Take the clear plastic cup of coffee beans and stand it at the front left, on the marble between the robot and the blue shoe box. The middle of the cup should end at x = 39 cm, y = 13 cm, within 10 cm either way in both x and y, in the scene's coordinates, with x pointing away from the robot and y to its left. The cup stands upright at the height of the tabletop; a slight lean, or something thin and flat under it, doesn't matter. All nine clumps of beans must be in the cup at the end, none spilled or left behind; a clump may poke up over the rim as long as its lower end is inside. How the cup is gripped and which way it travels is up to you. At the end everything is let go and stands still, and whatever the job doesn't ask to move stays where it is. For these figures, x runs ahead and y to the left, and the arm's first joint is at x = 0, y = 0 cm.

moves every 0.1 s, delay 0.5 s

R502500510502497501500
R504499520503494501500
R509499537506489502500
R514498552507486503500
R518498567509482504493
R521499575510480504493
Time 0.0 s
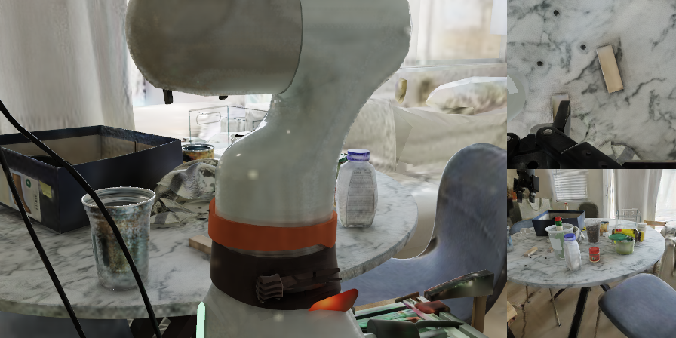C514 R478535476516595472412501453084e502423390

R522501580511478504483
R522503581511478504488
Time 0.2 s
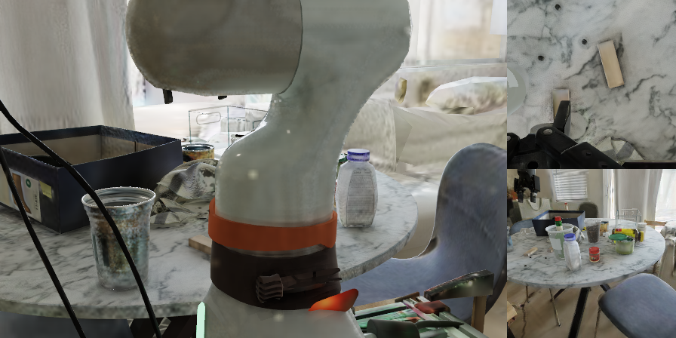C514 R478535477515595473412501452084e502423390

R521506580510478503479
R520509579510478503488
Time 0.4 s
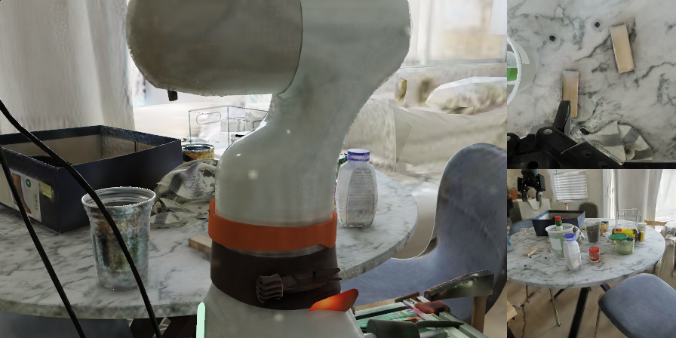C514 R479534484515597480416502445083e502423392

R518512572509479503477
R516515566508481503485
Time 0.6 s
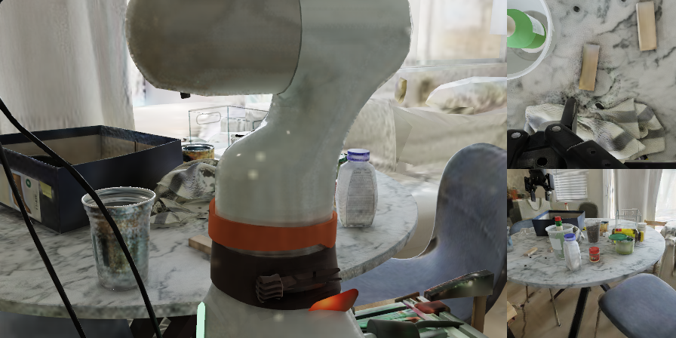C514 R482534495514598487422503437076e501423395

R512516555507485503479
R509516547506488503485
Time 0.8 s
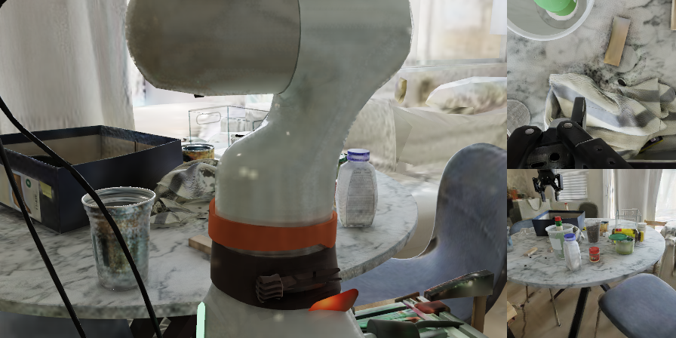C514 R484534506512599494429505430065e501424400

R507514536503492503493
R505511528502495502500
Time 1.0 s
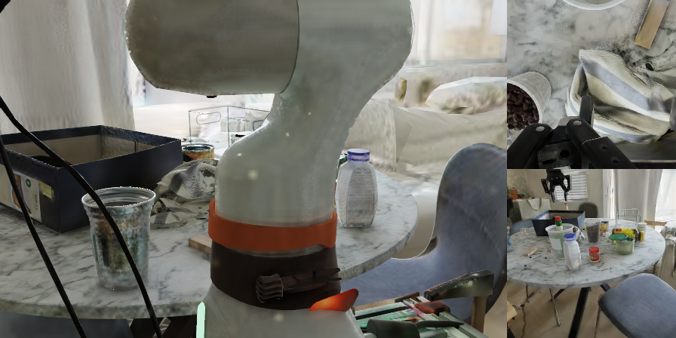C514 R487535516511599501437508423055e500426405

R503507519501497502500
R502503513
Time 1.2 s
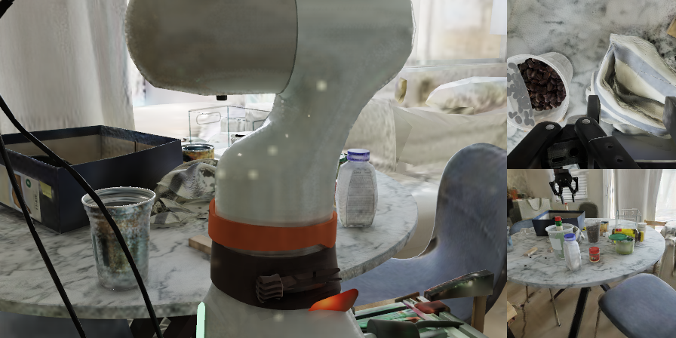C514 R490537525510599507444511418043e499428410

R501501508
R501499506
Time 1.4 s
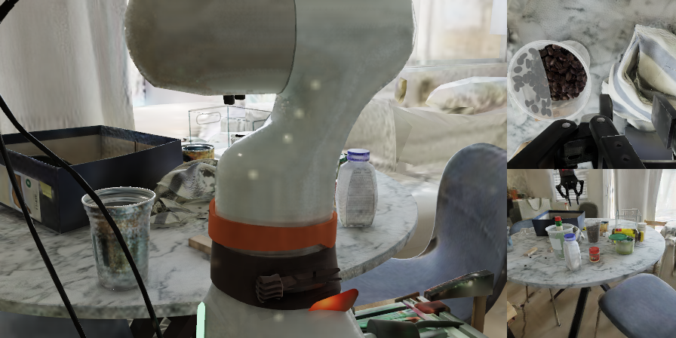C514 R491540531508599510449513415032e499429414

R501499505
R501500505
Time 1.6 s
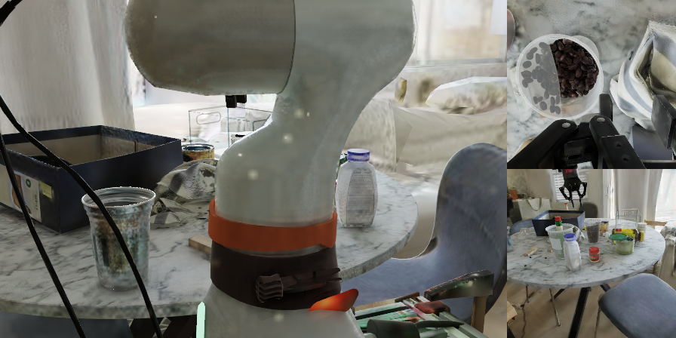C514 R492542534508599511451513414032e498431417

R502500504
R501501503
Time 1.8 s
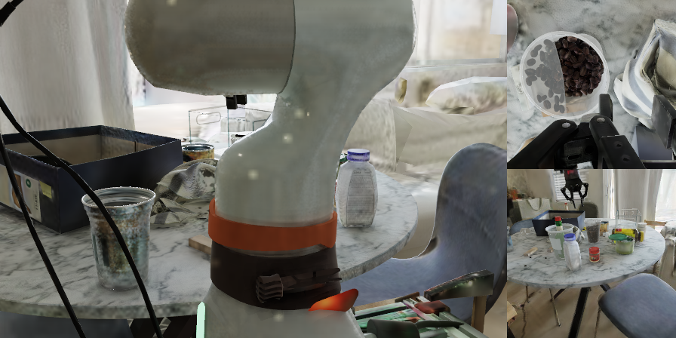C514 R492542535508599511451513414032e498431418

R500501502
hold
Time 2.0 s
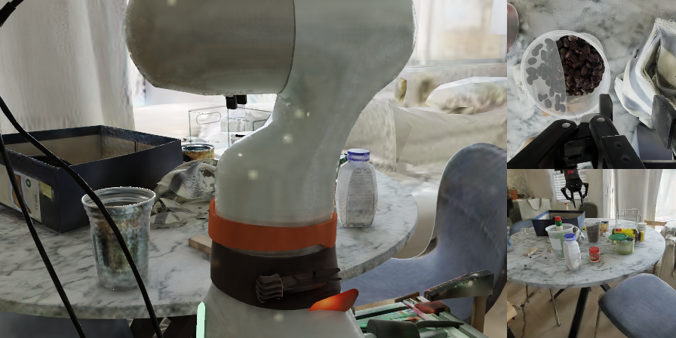C514 R492542535508599511451513414032e498431418

hold
hold
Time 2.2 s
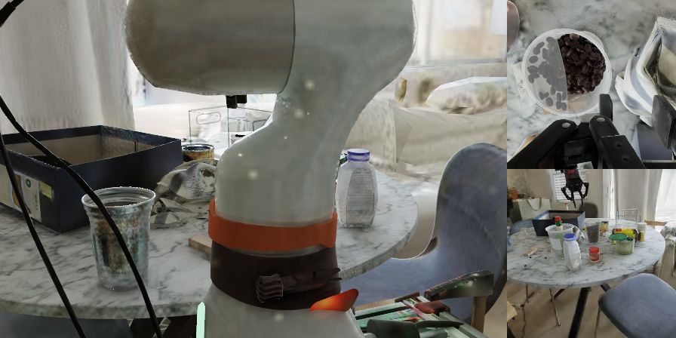C514 R492542536507599511451513414032e498431418

hold
hold
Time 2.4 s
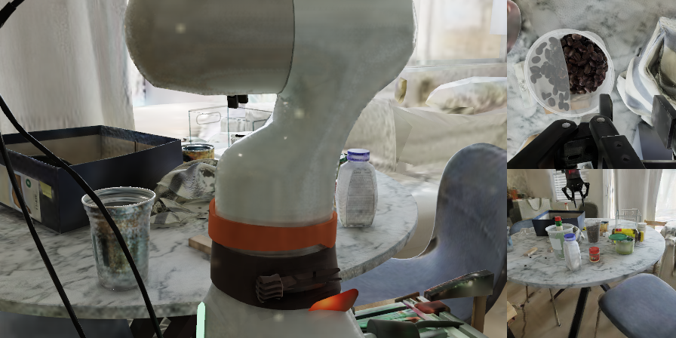C514 R493542536506599511452513413032e498432419

R500500502
R502499505
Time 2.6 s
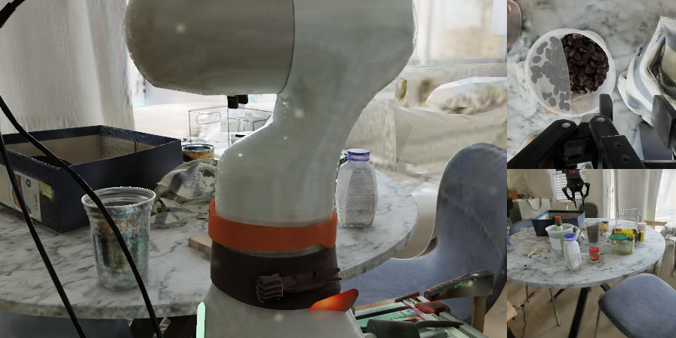C514 R493542537506599511452513413032e498432419

R503509507
R505519509
R506532510
R506542510
R505544509
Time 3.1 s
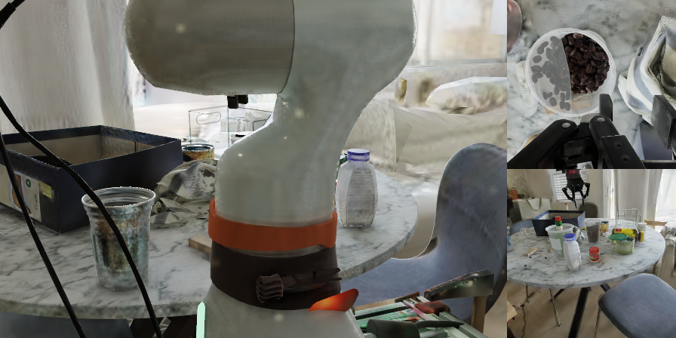C514 R492542537506599512452513413032e498432419

R504542509
R503535506
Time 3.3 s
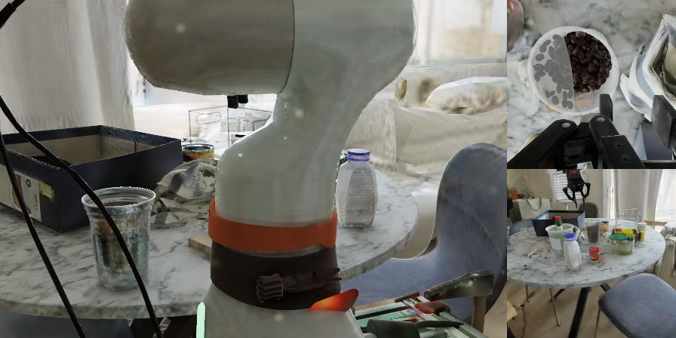C514 R492542538506599512452513413032e498432420

R502530505
R501523502
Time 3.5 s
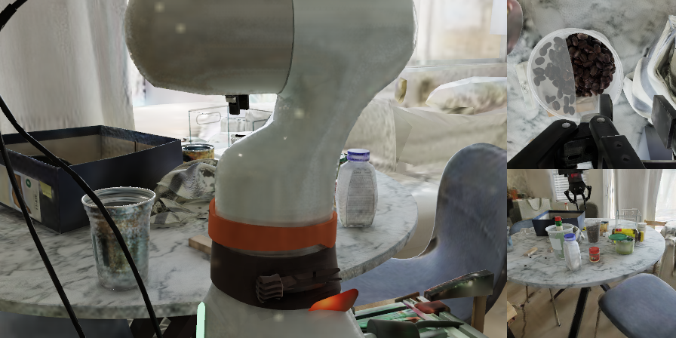C514 R493545539506599512452513413032e498433422

R501518500
R500513499
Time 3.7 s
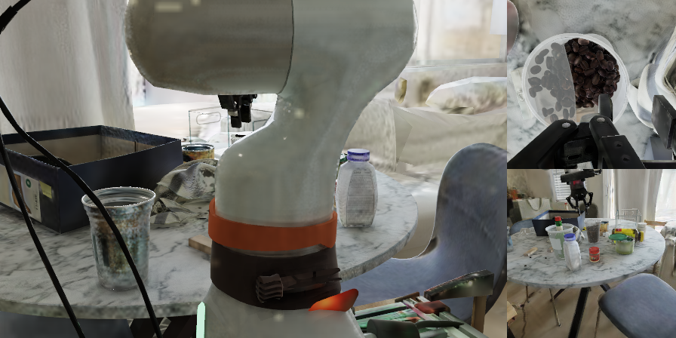C514 R494554540506599512452513413032e497436426

R500509499
R500505498
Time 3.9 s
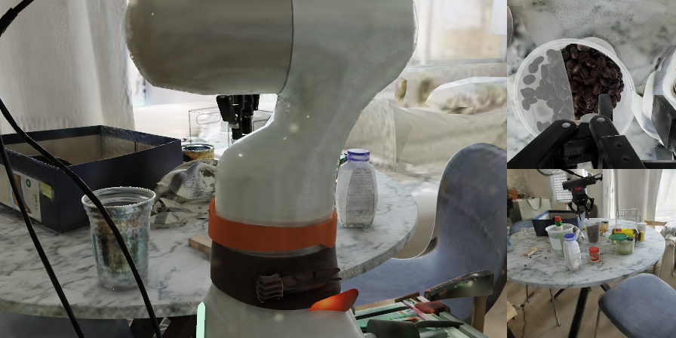C514 R495558540506599511452513413032e497438429

R500502498
R500500498500500500468
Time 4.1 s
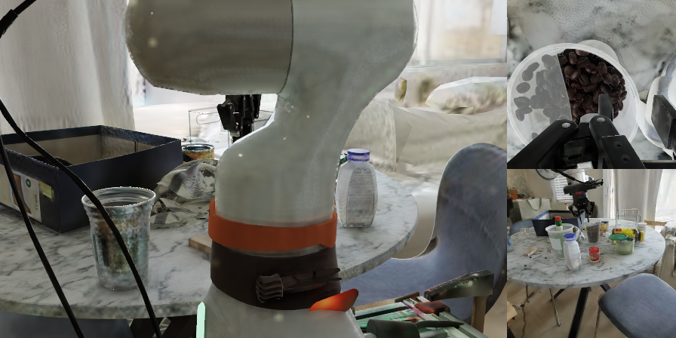C514 R495563541506599511452513413032e496439431

R499500498500500500468
R499500498500500500472
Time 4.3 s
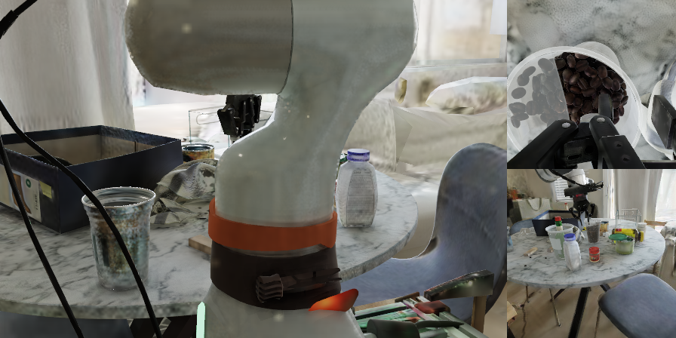C514 R495565541507599511452513414032e496440432

R499500498500500500480
R500500498500500500489
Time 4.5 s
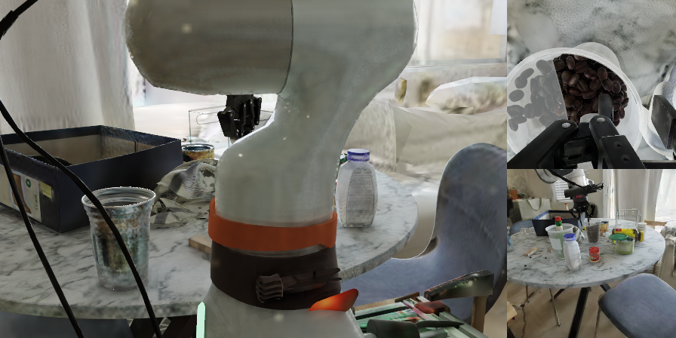C514 R495566541507599511452513414032e496441433

hold
hold
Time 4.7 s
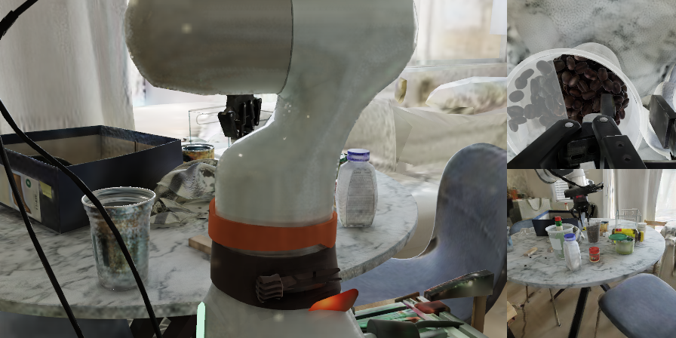C514 R495566541507599511452513414024e496441433

hold
R501500498
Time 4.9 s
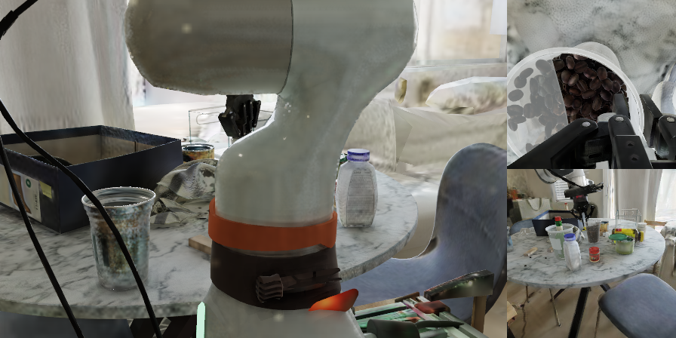C514 R495566541506599511452513413008e496441433

R501500498
R501500498
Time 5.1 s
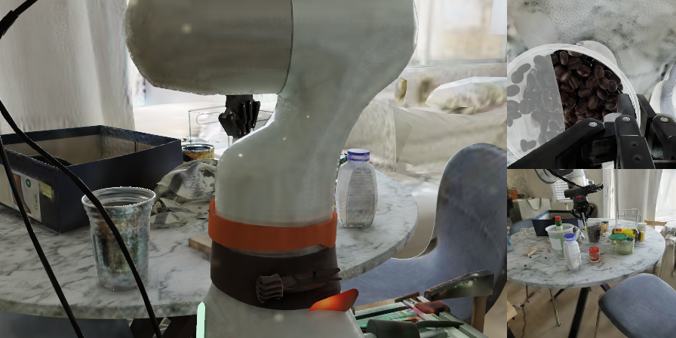C514 R495566541506599511452513413004e496441433

R501500498
R501494498
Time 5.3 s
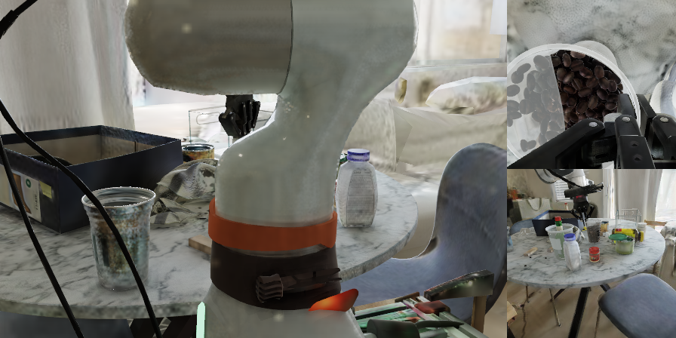C514 R495566541506599511452513413004e496441433

R501488498
R501476498
R500464498
R500460497
R500459496
R501470496
R501481496
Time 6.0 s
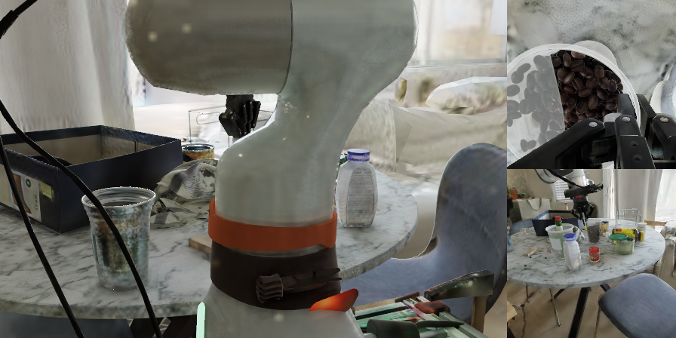C514 R495566541506599512451513414004e496440432

R501489497
R501494497
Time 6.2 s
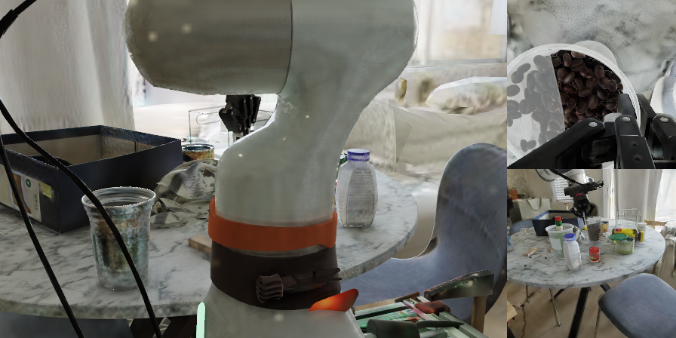C514 R495563542506599512451514414004e497439431

R501495497
R501494498
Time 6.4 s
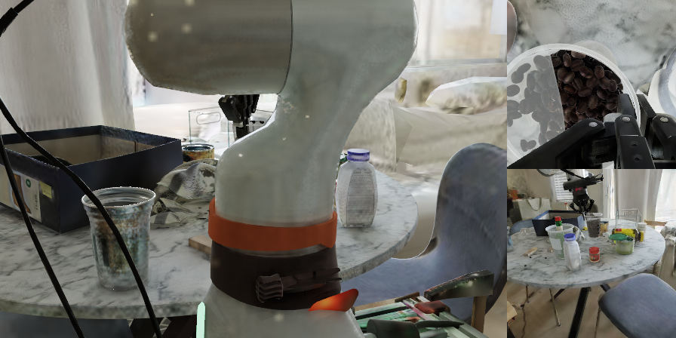C514 R495557542506599513451514414004e497438429

R501494499
R500494500
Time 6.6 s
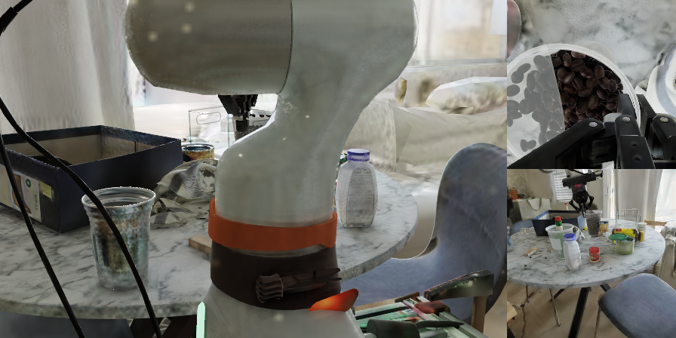C514 R495555541505599513451514414004e497437427

R500495501
R499497502
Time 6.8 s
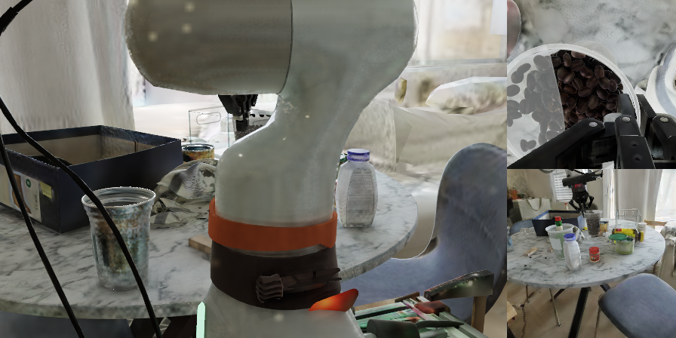C514 R495555541506599513451514414004e497437427

R499499502
R499501502
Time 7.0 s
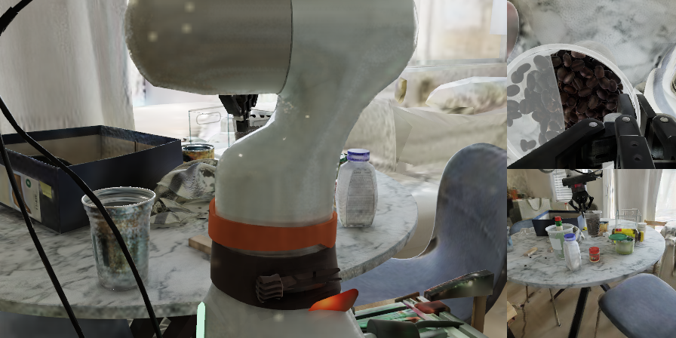C514 R495555541506599512452513414004e497437427

R499502501
R499502501
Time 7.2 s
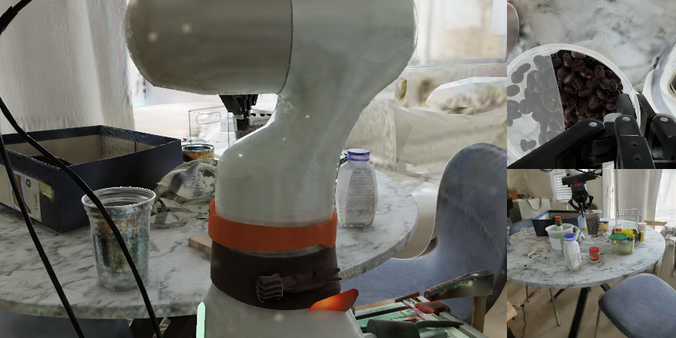C514 R495554540506599511452513413004e498436427

R499502501
R499502501
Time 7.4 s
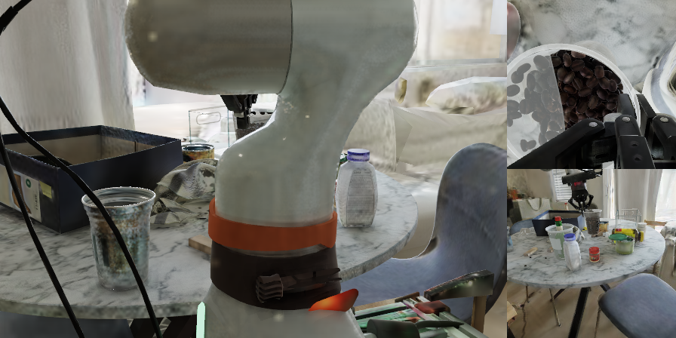C514 R495553540506599511452513413004e498436426

R499502501
R500502501
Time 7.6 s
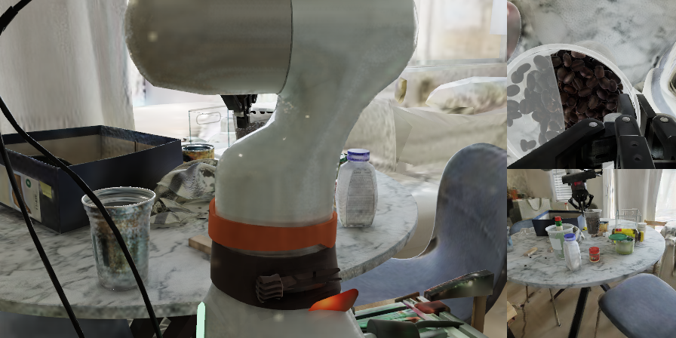C514 R495553540506599511452513413004e498436426

R501502501
R501502501
R501501501
R501501502
R501500502
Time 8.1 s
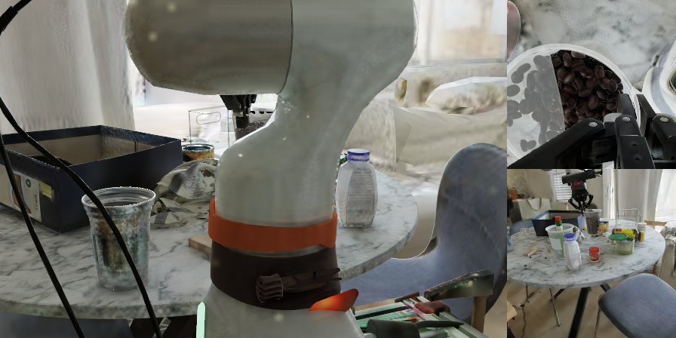C514 R495553540506599511452513413004e498436426

R501500502
hold
hold
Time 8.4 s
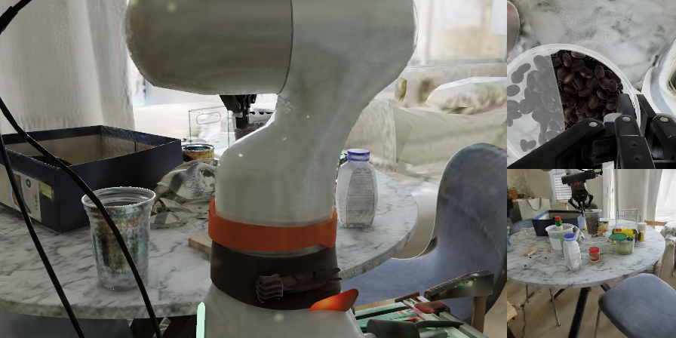C514 R495554540506599511452513413004e498436427

hold
hold
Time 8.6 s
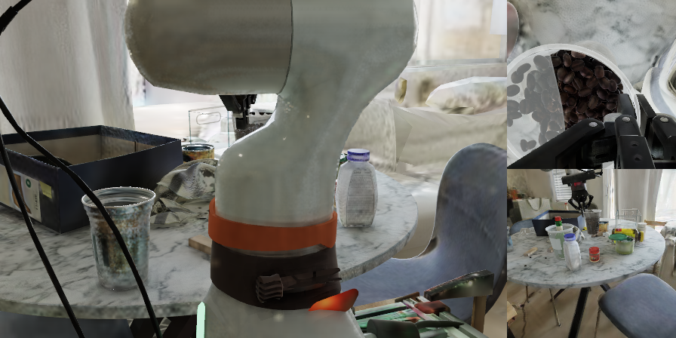C514 R495554540506599511452513413004e497436427

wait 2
R498491498
R497481497
R493465491
R490450484
R480439468
R471433454
R460444438
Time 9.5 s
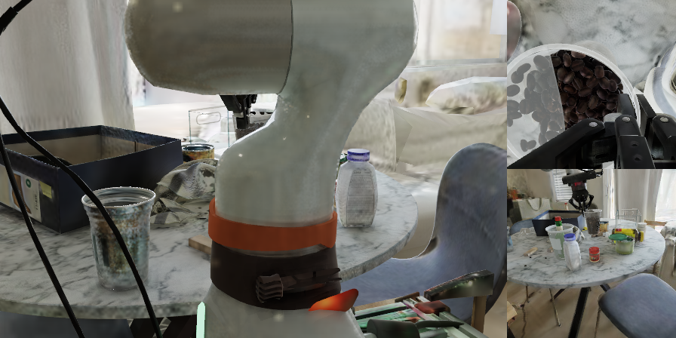C514 R495553541507599512452513413004e497436427

R452458424
R448477414
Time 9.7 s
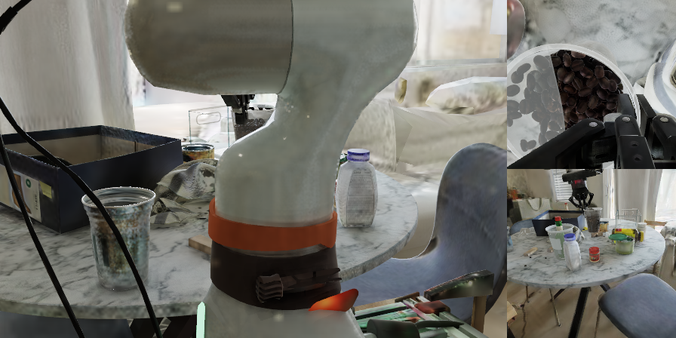C514 R494552541507599512452514413004e497436426

R447490410
R449498409
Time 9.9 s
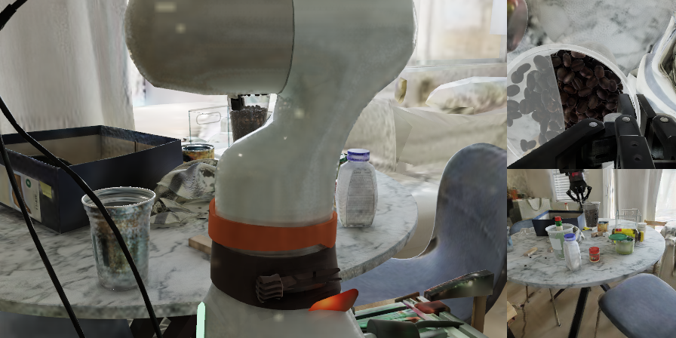C514 R491542539507599512452514414004e498433421

R450500410
R452500412
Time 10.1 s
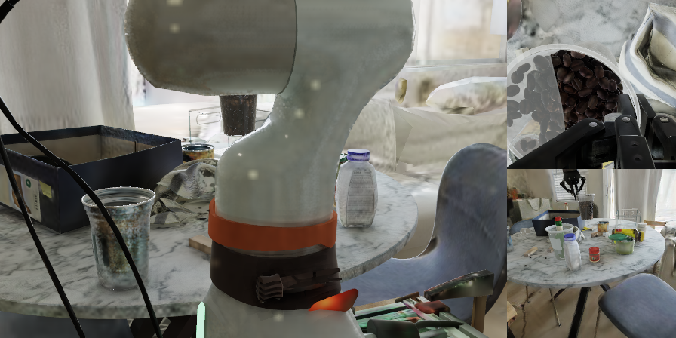C514 R485533534507599512451514414004e498429414

R453498414
R454498415
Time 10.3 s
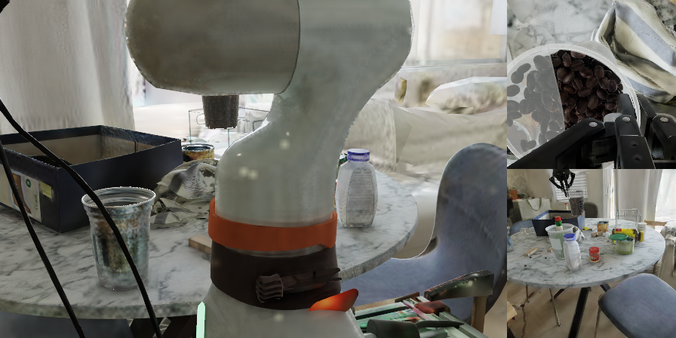C514 R476529524507599512451513414004e498426406

R455498416
R456506417
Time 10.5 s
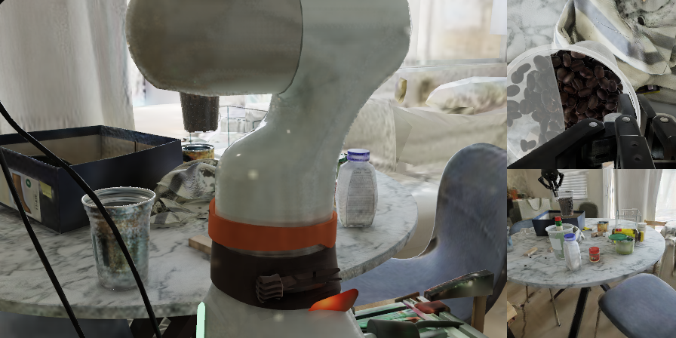C514 R469529515507599511452513413004e499424400

R457514419
R463529428
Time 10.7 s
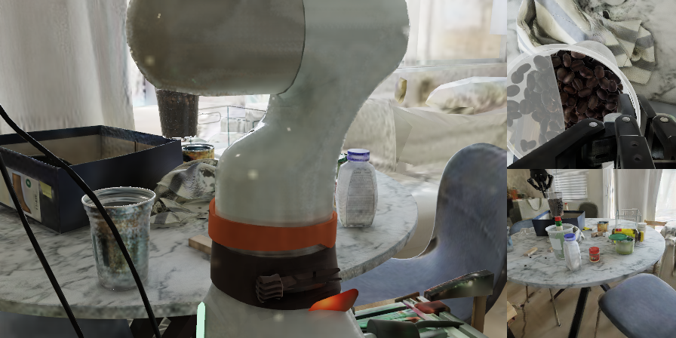C514 R460529504507599510452512413004e500423393

R467541437
R476551452
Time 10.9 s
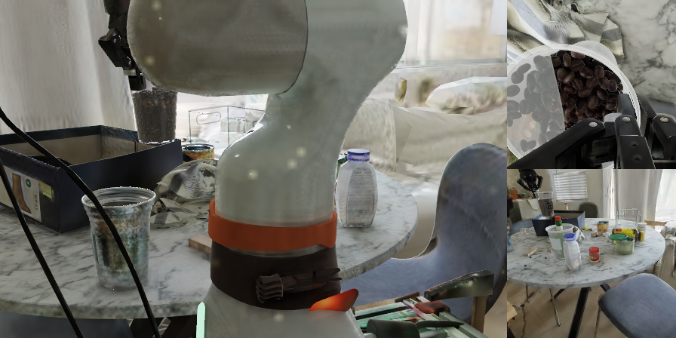C514 R452529493507599510452512413004e501422387

R482557463
R488558474
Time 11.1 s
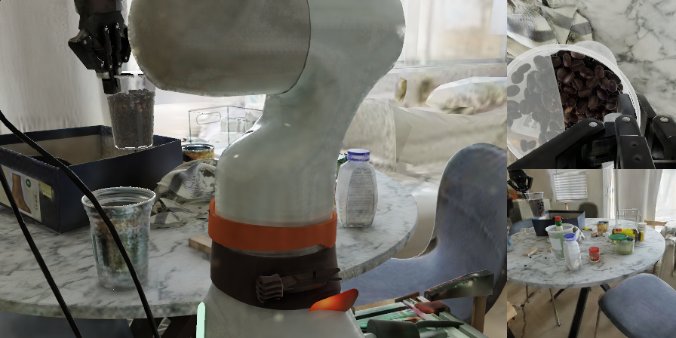C514 R442530480507599511452514413004e502422381

R491557481
R495551488
